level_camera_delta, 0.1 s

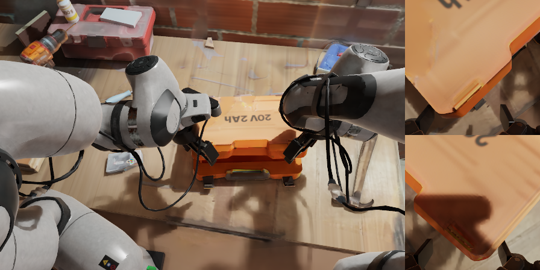R 198 799 426, -22 97 -6, 75 21 62, 89. L -65 795 425, 26 96 -7, 73 -24 -64, 90. Camera 915, -7 85 53, 100 8 0

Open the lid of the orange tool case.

R479455519502497507501 L515457520502502497499
